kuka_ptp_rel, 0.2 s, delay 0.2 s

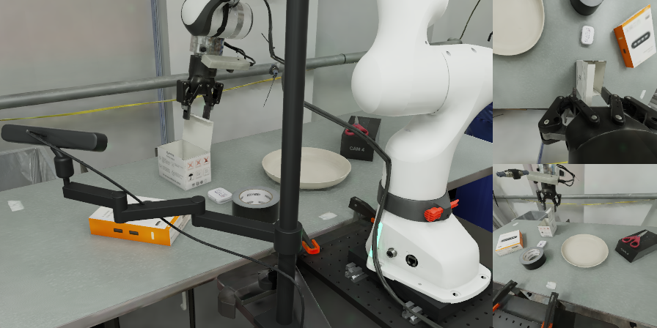R joints -20 33 27 -101 -3 131 -3, 655 79 172, -3 20 -98, -13 97 21, 61. Camera -486 691 601, 76 -51 -41, -56 -83 0

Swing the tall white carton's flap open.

PTP_REL {A1 -0.33, A2 0.20, A3 0.27, A4 0.28, A5 0.36, A6 -0.37, A7 -0.67}
GRIP(20.1)
